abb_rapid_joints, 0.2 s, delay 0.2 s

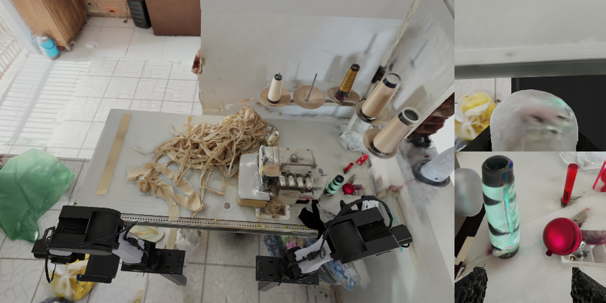R joints -72 99 40 -9 -64 -64, 234 -461 72, 90 12 -41, 11 -99 -4, 59. L joints 92 92 34 -27 33 93, 84 461 5, 54 9 -84, -2 -99 -12, 37. Camera -136 -28 1000, 52 3 -86, 7 -100 1
T_ROB_R: MoveAbsJ [-72.2,99.3,39.8,-9.4,-64.3,-64.2], vmax, fine, tool0;
T_ROB_R: g_MoveTo 59.3;
T_ROB_L: MoveAbsJ [92.2,91.7,34.0,-26.7,32.6,93.3], vmax, fine, tool0;
T_ROB_L: g_MoveTo 37.4;

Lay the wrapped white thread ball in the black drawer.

T_ROB_R: MoveAbsJ [-73.6,102.3,39.6,-1.8,-66.8,-62.4], vmax, fine, tool0;
T_ROB_R: g_MoveTo 60.6;
T_ROB_L: MoveAbsJ [91.8,101.0,30.0,-20.0,32.3,91.6], vmax, fine, tool0;
T_ROB_L: g_MoveTo 26.7;
